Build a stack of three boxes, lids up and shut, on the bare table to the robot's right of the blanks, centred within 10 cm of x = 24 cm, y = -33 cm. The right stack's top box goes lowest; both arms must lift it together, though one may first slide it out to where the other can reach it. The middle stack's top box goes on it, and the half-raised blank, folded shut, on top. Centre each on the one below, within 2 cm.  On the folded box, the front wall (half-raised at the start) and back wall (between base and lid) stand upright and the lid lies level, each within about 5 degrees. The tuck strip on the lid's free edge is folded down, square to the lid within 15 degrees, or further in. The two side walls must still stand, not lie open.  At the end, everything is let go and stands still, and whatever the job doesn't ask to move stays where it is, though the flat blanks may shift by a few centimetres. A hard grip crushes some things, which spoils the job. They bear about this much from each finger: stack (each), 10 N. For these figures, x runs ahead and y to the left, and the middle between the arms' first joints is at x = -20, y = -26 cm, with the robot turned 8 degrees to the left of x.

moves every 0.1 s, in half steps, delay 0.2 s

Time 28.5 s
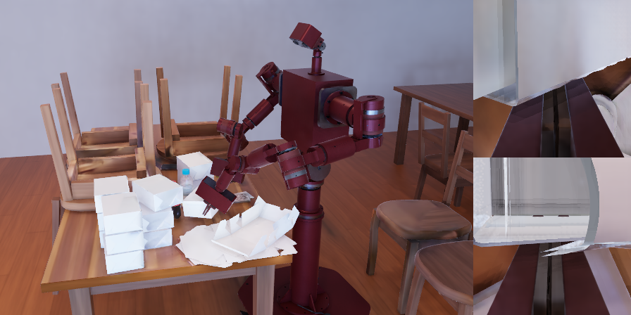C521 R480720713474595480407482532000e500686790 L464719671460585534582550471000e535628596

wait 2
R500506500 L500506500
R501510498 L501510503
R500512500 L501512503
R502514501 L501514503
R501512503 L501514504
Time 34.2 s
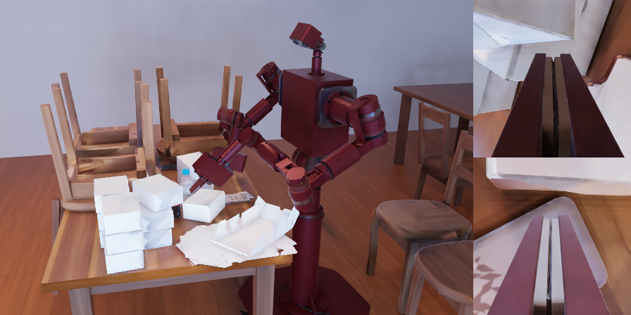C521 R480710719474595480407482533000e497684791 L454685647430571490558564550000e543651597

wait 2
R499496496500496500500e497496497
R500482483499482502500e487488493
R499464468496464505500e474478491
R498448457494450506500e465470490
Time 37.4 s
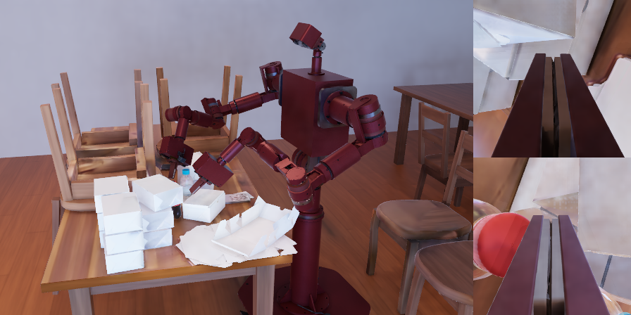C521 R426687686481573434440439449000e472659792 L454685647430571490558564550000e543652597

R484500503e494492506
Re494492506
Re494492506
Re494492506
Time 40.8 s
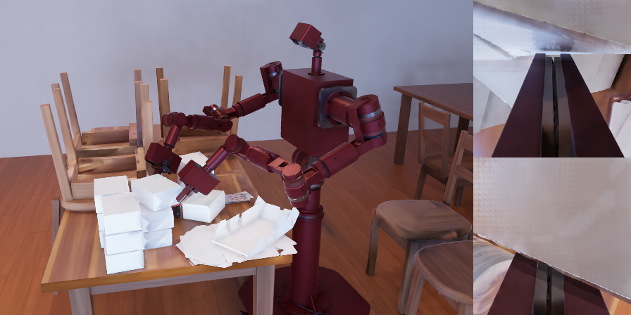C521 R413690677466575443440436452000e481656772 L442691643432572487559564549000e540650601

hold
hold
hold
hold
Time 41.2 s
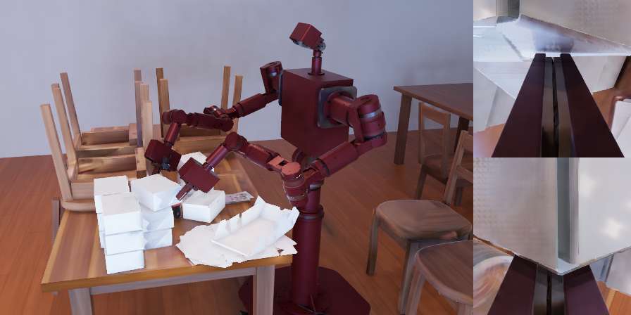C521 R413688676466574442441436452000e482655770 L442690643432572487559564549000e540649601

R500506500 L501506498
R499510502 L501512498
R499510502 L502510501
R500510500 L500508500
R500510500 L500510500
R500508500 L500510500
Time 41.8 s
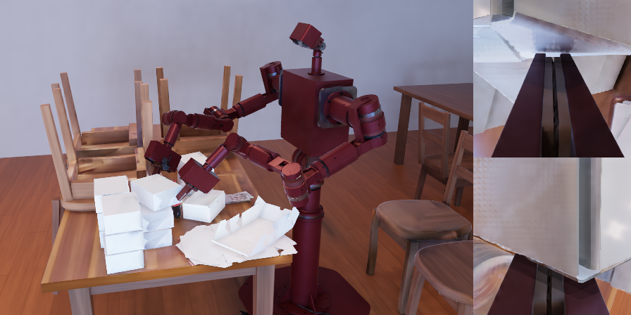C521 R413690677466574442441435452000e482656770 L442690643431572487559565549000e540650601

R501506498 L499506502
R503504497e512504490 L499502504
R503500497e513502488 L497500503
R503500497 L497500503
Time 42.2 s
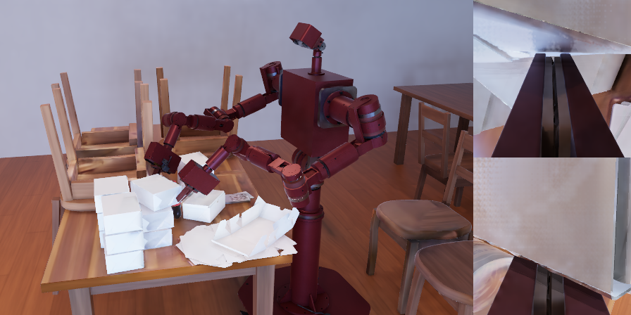C521 R413691676465574443441435452000e483656770 L442692643431572487559565549000e541650601

L499500504
L499500504
hold
hold
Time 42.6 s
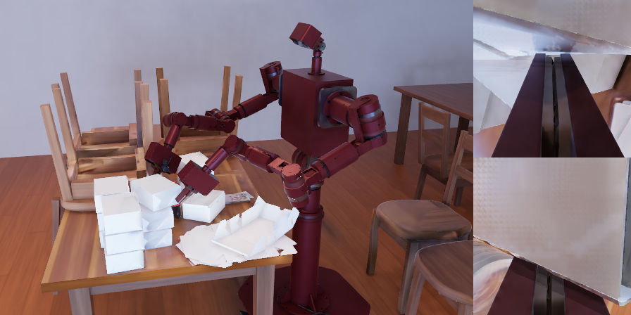C521 R413691676465574443441435452000e484656769 L441692642432572486558565549000e540650601

R503494499 L501494503
R503488499 L499486502
R501484498 L499484502
R501482498 L499482502
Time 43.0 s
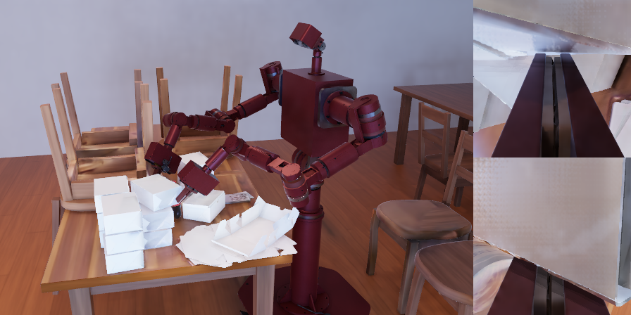C521 R413691676466575443441436451000e484656769 L442692643433573486559564549000e540650601

R501490498 L499490504
L499496504
hold
hold
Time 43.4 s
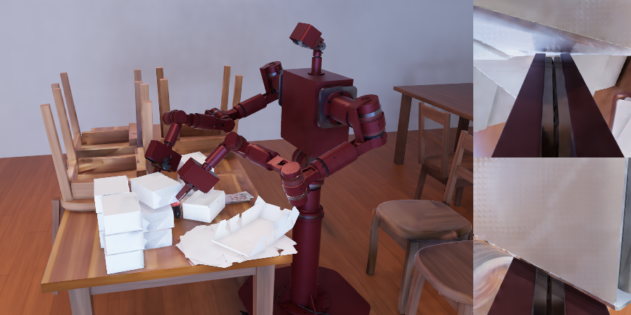C521 R413689676466575443441436451000e484656769 L442690643432572486559564549000e540649601

R511492498500502500500 L507494498502502501500
R521486495500504500500 L513486494502504501500
R522486493 L513488492500506500500
R522492493500506500500 L514490490500506500500
R525494494500508500500 L515492488500508500500
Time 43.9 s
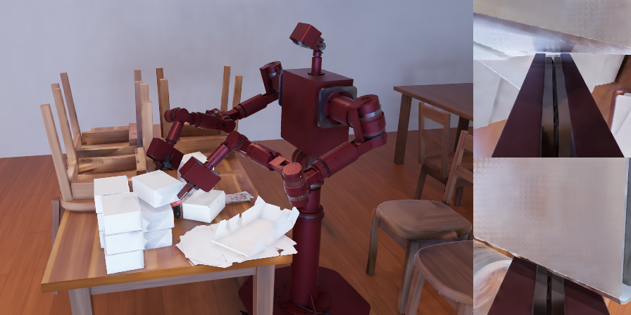C521 R415686676464574443440435453000e485656768 L444688642432572488560564548000e541649598

R527496495500506500500 L515494488500508500500
R517498495 L508496494
R517498495500506500500 L508496494500506500500
R524496494500508500500 L513496492500508500500
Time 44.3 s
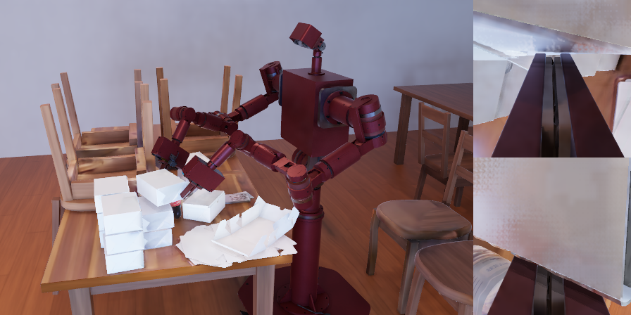C521 R420685675462574445438435456000e488659767 L446686639432572491562564545000e544648593

R528496493500506500500 L515496488502508501500
R518498496 L510498495
R518498496500504500500 L510496495500506500500
R524496494500508500500 L513494492500508500500
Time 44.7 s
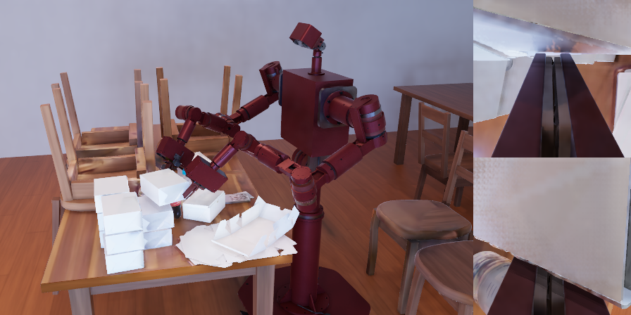C521 R424684674459574447436435459000e490661766 L449685637431572494564564542000e547648589

R526496492500508500500 L515494488502508501500
R517498495 L509496493
R518496496500504500500 L508498494500506500500
R525496494500508500500 L513496494500508500500
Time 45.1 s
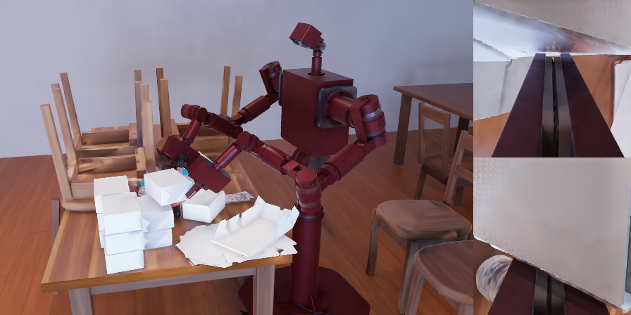C521 R429683673456574450434435462000e493662764 L452684635431572498566564539000e550648585

R528496493500508500500 L514496490500508500500
R518498496 L508498494
R518498496500506500500 L510498497502506501500
R525496496500508500500 L514496497502508501500
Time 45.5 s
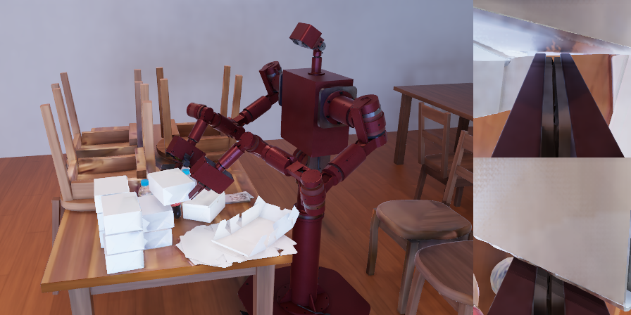C521 R434683672454575452432436466000e496663762 L454684633431572501568564535000e553648581

R529496496499508502500 L515498493500508500500
R520498497 L510498495500506500500
R519500500500506500500 L509498499502506501500
R525500502498508499500 L513498500502510501500
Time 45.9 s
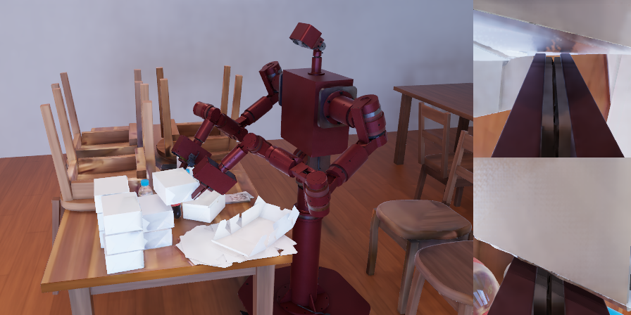C521 R439682672451574455430435470000e499665761 L457683631431572505570564531000e556648578

R528498499498508499500e502504501 L515500499500510500500
R520500499500506500500e495498502 L509500499500506500500
R520502503502506501500 L508500503502506501500
R525500507500508500500 L513500507502510501500
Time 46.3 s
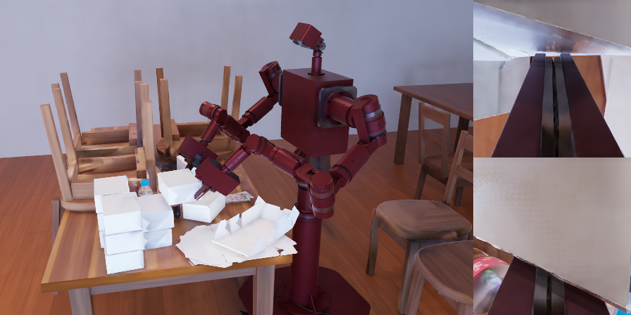C521 R444683672449575457428436474000e501666761 L459683631432572509572564527000e559647575

R528500506500508500500 L515502505500510500500
R518502502 L509500503
R517502506500506500500 L506502506500506500500
R522504510498508499500e498506506 L509504512500510500500
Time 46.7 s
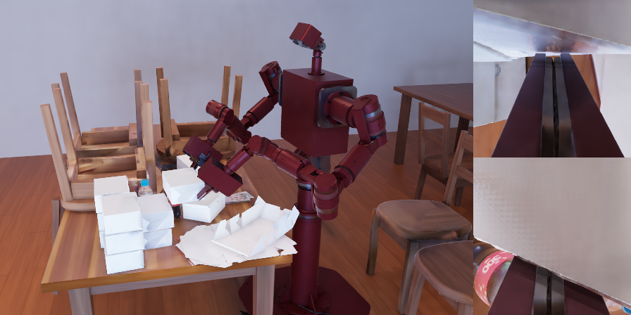C521 R448682673446574461427435478000e503667760 L462683631432572513573564523000e562647573

R524504511500508500500e497508508 L511504510502510501500
R513502507 L508502507
R514502507500504500500 L507502509500504500500
R519504513498508499500 L507504515500508500500
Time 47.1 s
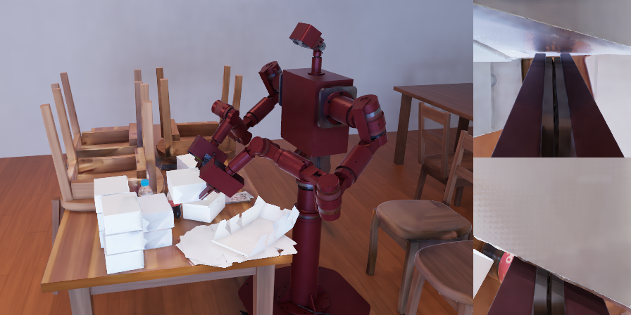C521 R452683675444574464426435482000e504669761 L464684633433572517574564519000e563647572

R521506514500508500500 L507506515500508500500
R521508514500506500500e497508509 L509506516502508501500
R520508516499506502500e493508513 L508506518502508501500
R515506516499506502500 L507506517500506500500
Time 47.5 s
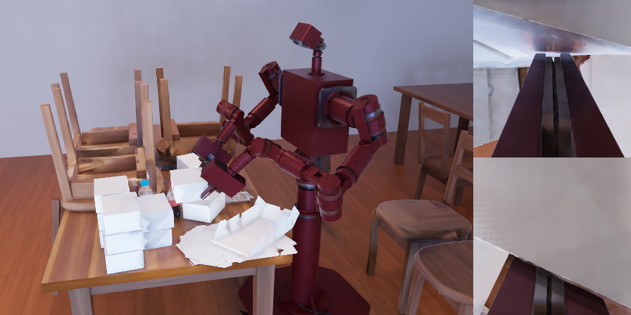C521 R456684678442574467425436486000e506670761 L465685635434572520575565515000e564648572

R516506514500506500500 L507506517500508500500
R517506517500508500500 L508508520502508501500
R516506514500506500500 L506506519503506499500e502516507
R516506514500506500500e494506511 L506506519501508498500e499514508
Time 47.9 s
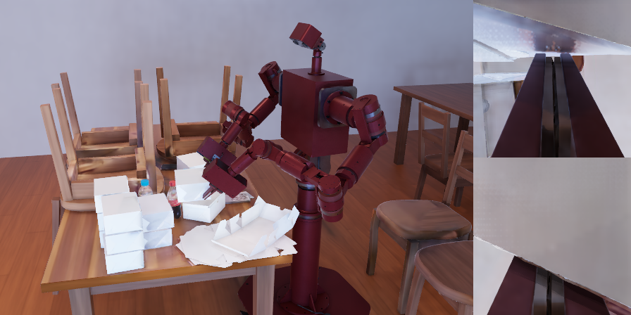C521 R460686683440574470425435491000e506673763 L467686639435572524575565511000e564649572

R517508517498508499500e492506512 L507508522500508500500
R515508516 L507506517502506501500
R515506516500504500500 L506506519502506501500
R517508517500508500500 L507508522500508500500
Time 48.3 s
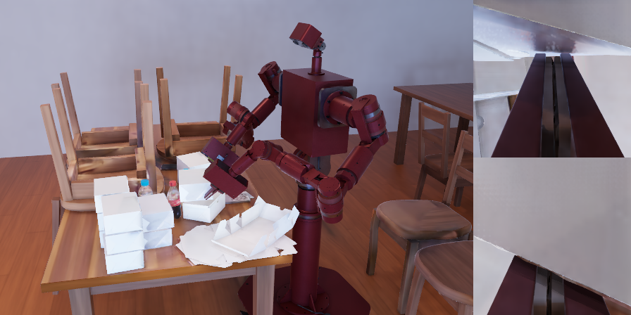C521 R464687686439574473424435495000e507674764 L468688642436572528576564507000e564651573

R514506514500506500500 L506506519500508500500
R514506515500506500500e494502506 L506506519500506500500
R515508518499508502500e493502508 L505508521500508500500
R514508515 L504506518502508501500
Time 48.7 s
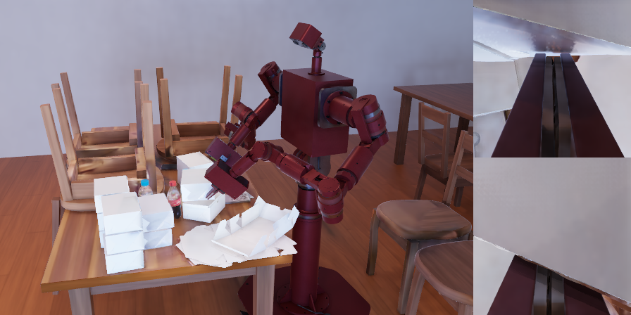C521 R467689689438574476424436498000e508676765 L469689645438572530576565503000e564651574

R514506514500506500500 L504508518502506501500
R515508518500508500500 L505510523500508500500
R512506515500506500500 L504506518500508500500
R512508515500506500500e494502506 L503506520503506499500
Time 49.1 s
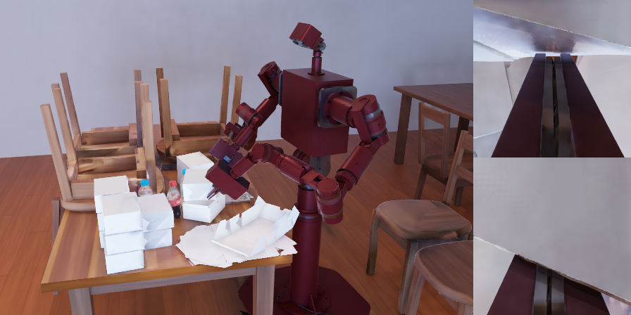C521 R470690693436574479424435502000e508677767 L470691649439572534576565500000e564652574

R515510518500508500500e493502508 L502508524503508499500e496512511
R510508514500506500500 L501508520500508500500e496512511
R510508514497506501500 L501510520500506500500
R512510519497508501500 L500510523500508500500
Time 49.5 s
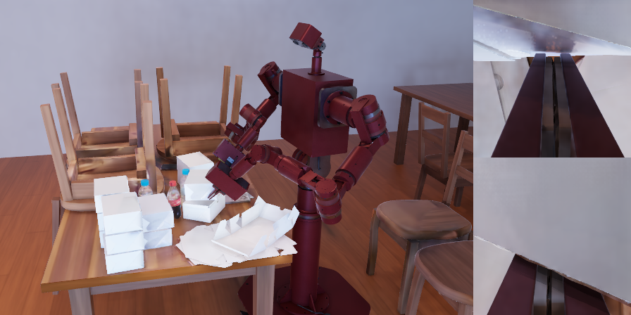C521 R473693697435574483424435506000e508678768 L470693653441572537576564495000e563653576

R509508516500506500500 L501506522502508501500
R507508515500506500500e490498505 L499508521502508501500
R508512518500508500500e489500507 L498512525500508500500
R505508515500506500500 L499508521
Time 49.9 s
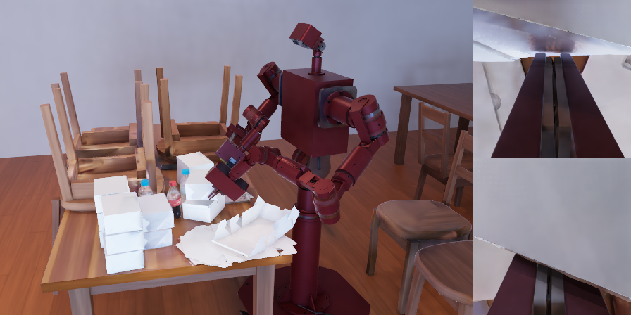C521 R476695701434574486424435511000e509680769 L470695658444572541576565490000e561654578

R505508515500506500500 L497508520501506498500
R505512517500508500500 L496510524503510499500
R504508512500506500500 L497508520502508501500
R503508514499506502500 L495508520500506500500
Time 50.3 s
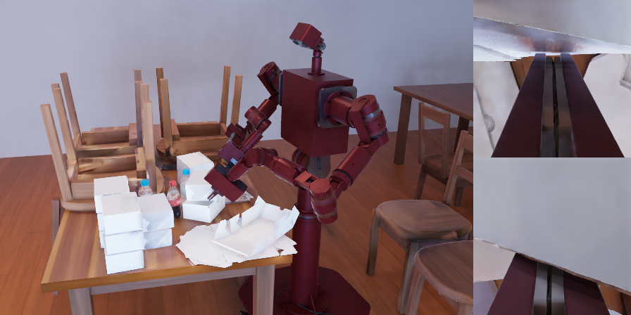C521 R477697705434574490425435515000e509681771 L470698662447572544576564486000e559654580

R502512518499508502500e490502509 L493510525500508500500
R502510513500506500500e487498506 L494508521502508501500
R502508513500506500500 L494510521502506501500
R502512518500508500500 L491512524500508500500
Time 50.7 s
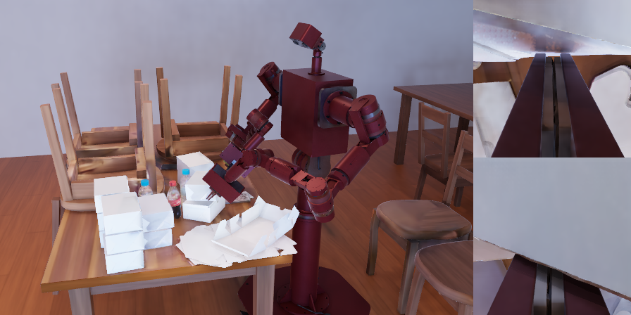C521 R478699708433574494426435519000e509682772 L468700665448572546575564483000e557654582

R502510513 L494508521500508500500
R502510513500506500500 L494508521503506499500
R501512515497508501500 L491512524503508499500
R502510513497506501500 L494510521500506500500
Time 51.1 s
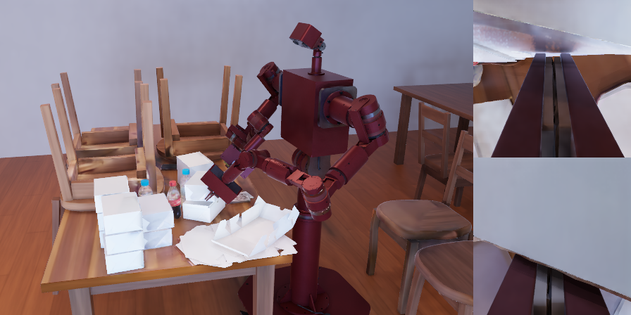C521 R478702712433574497427435522000e509683774 L467702669451572549574564479000e554654584

R500514511500504500500 L496512518500504500500
R499520510500504500500 L494518517500506500500
R497516508 L495516513
R497512503 L497512508
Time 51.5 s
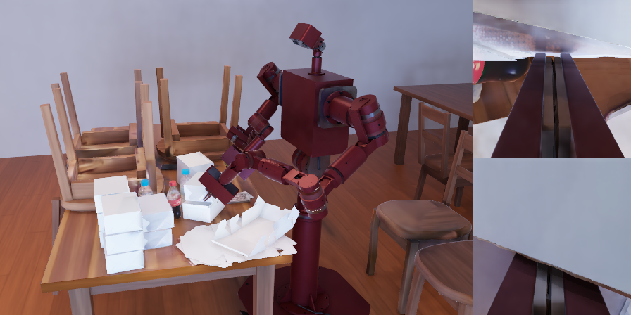C521 R479705715433574499428435526000e510685776 L465705673453572551572564475000e552654587

R497514501 L498514506
R498512499 L499512504
R498510499 L499510504
R496508499 L499508504
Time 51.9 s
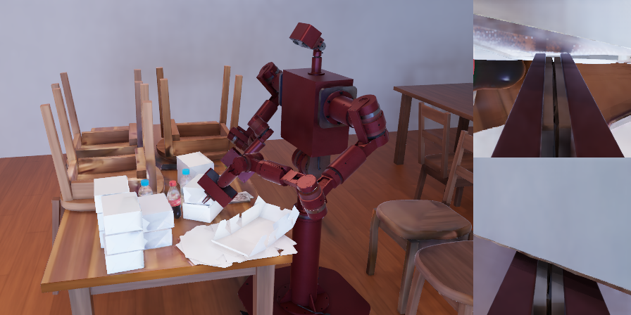C521 R479707715433574499428435526000e511686777 L464708674453572551572564475000e551655589

R496508499 L501508504
R498504499 L501504503
hold
R502500505 L499500496
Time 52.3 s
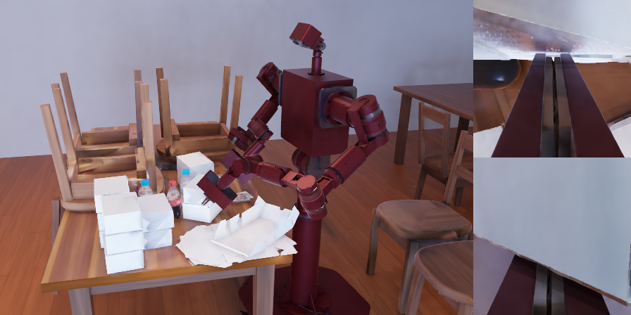C521 R478709716433574499428435526000e511687778 L464710674453572551572564475000e551656589

R506500513 L496500488
R505498517 L495498485
R503496516 L495496485
R503490516500502500526 L495488485
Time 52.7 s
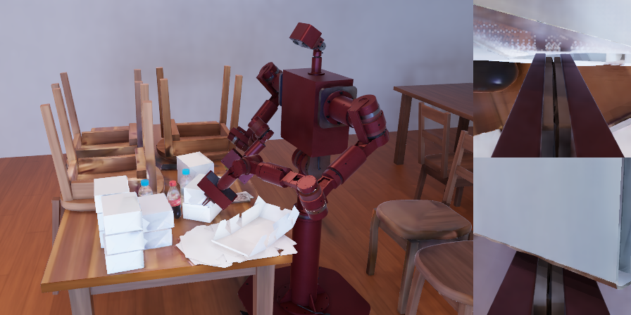C521 R479708717432574498429435527000e511687779 L464710674454572552572564474000e552655588

R503482514500502500526 L495482485
R503476510500500500508 L495476490
R501474504 L498474495
R499482502 L499482496
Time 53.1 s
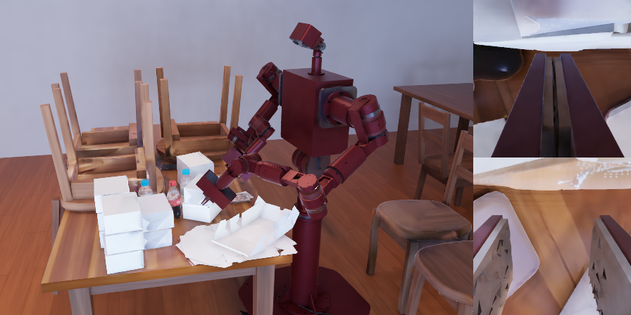C521 R480706720433574499428436527026e511687780 L463707670454572552572564474000e551653587

R499482502 L501482498
R499476502 L500476500
R498472499 L500472500
R498472499 L498472499
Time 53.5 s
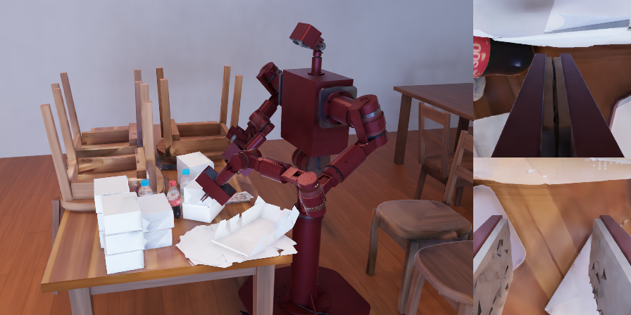C521 R480701721433574500429435527026e509685778 L463702670454572552572564474000e551651586

R500476500 L498476499
R500476500 L500476500
R500474500 L500474500
R498472499 L500472500
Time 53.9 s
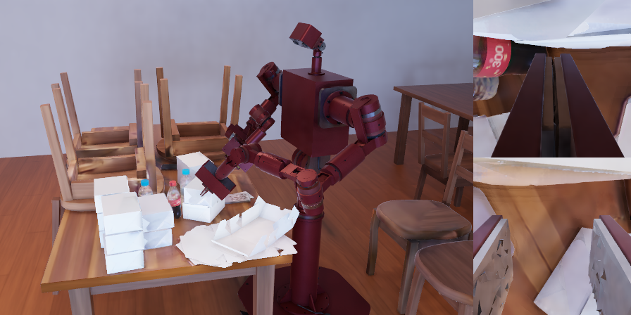C521 R480696721433574500429435527026e507683775 L463696670454572552572564474000e550648585

R498472499 L501472498
R500476500 L501476498
R500488500 L498488499
hold
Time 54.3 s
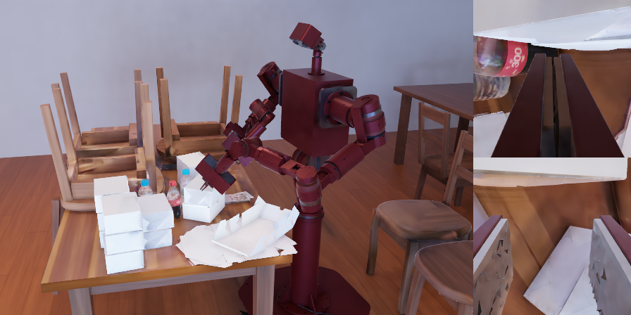C521 R480691721433574500429435527026e506681773 L463691670454572552572564474000e549646584

hold
hold
L517506489491502497500e499494496
L547518457470506489500e499482491
L564522429454506486500e498474489
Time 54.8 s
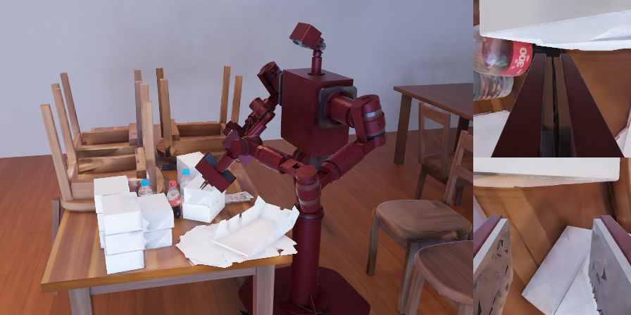C521 R480690721433574500429435527026e506680772 L464690670455573551573563473000e549645584

L548512438463502491500e499478491
L518502473484500498500e500490494
L502500494
hold
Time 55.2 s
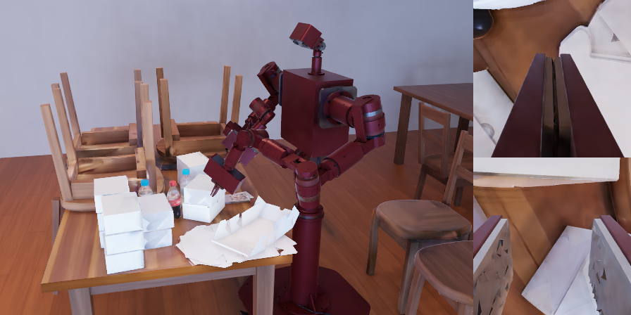C521 R480690721433574500429435527026e506680772 L474693658462587531576549457000e548641582

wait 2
L506510489496500499500e503502499
L524534462480500495500e506506496
L545558427463500491500e510512495
L562570399450500491500e515518493
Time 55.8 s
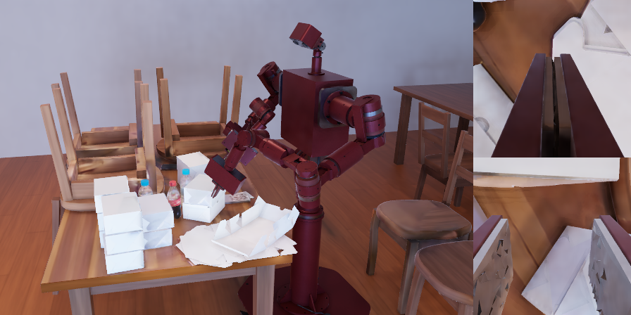C521 R480690721433574500429435527026e506680772 L476696654463589525576545453000e549641582

L568564382443498492500e518520492
L571548374441498492500e520520492
L566528381444498495500e520520492
L555510399454496498500e517518493
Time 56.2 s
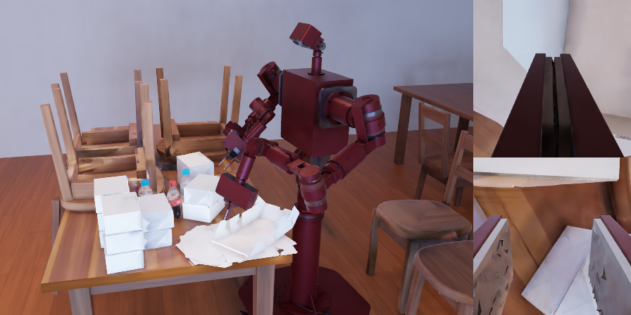C521 R480690721433574500429435527026e506680772 L488708633468594492579521442000e552644581

L542500424464496500500e515514495
L526498456478498501500e507508498
L509500486492500499500e503504499
hold
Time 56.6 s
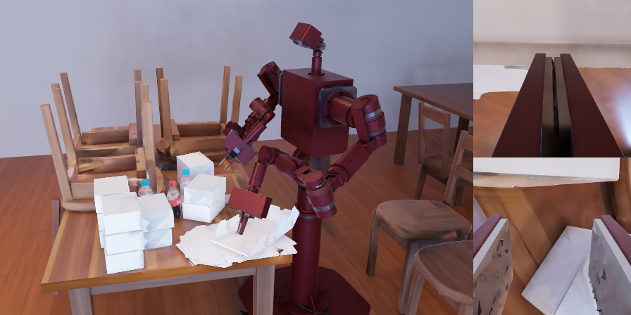C521 R480690721433574500429435527026e506680772 L499711613470587461580501440000e555648579

hold
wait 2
R505500493503494499500e501500498
R514502478505476491500e501500498
R529504460507454486500e501502503
